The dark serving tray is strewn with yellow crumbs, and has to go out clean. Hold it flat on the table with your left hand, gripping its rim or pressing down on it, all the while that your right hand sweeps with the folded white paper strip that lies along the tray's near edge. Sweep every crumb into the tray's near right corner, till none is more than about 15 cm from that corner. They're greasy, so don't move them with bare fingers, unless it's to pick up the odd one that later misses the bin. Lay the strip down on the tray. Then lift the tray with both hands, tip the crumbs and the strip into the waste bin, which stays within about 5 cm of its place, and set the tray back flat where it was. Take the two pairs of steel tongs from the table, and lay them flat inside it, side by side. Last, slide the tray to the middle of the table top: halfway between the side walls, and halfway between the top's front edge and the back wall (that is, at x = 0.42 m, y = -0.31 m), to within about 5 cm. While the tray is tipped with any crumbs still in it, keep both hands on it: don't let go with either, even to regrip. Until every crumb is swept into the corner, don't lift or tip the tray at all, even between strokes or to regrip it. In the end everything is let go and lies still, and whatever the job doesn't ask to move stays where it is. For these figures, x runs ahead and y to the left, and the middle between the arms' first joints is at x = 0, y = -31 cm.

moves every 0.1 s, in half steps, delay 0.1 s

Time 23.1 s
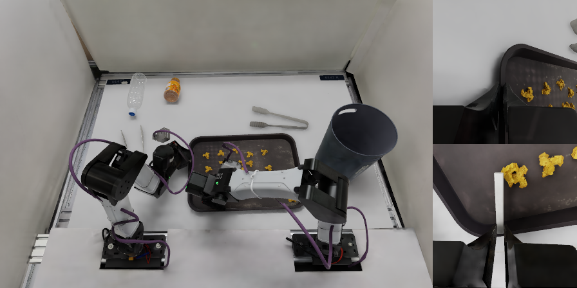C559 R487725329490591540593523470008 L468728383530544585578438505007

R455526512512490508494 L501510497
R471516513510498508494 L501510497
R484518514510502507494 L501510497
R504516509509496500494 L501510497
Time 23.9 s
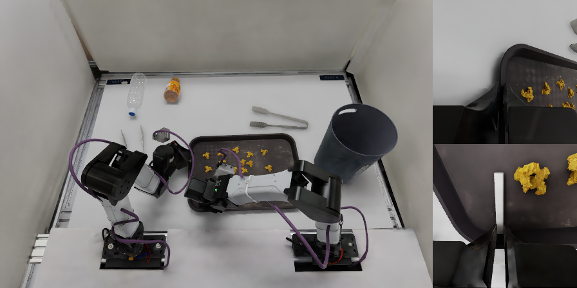C559 R488730329484589543595527481008 L468728383530544585578438505007

R594498504501452482494 L501508497
R560498502499460487494 L501508497
R556498499501462487494 L501508497
R561500499501464487494 L501510497
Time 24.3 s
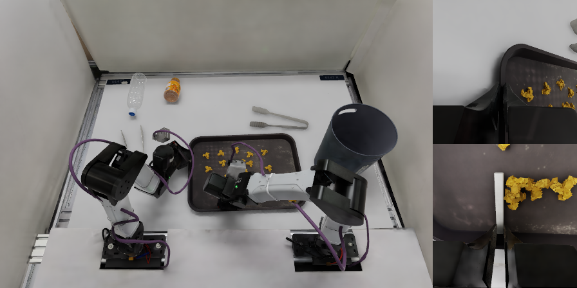C559 R502731330484590540598518498008 L468728383530544585578438505007

R555500500500470489494 L501510497
R568500500500474485494 L501508497
R572498498499476483494 L501508497
R563498498500482485494 L501510497
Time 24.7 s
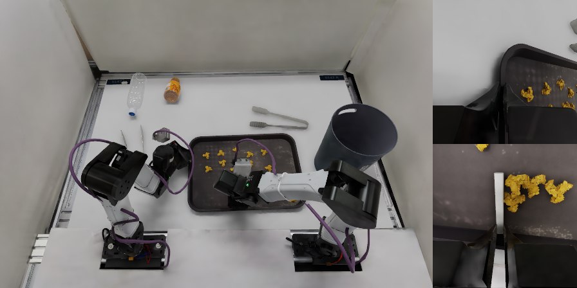C559 R511731330485591539599512509008 L468728383530544585578438505007

R572498500499486483494 L501510497
R577500500499488483494 L501510497
R564498500501492487494 L501510497
R574498499501498487494 L501510497
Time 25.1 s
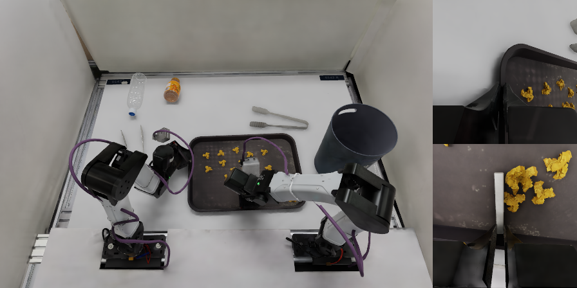C559 R523731330490592538599505513008 L468728383530544585578438505007

R579498500501502487494 L501510497
R571500501500502489494 L501508497
R578500502500510489494 L501510497
R584500502500514491494 L501510497
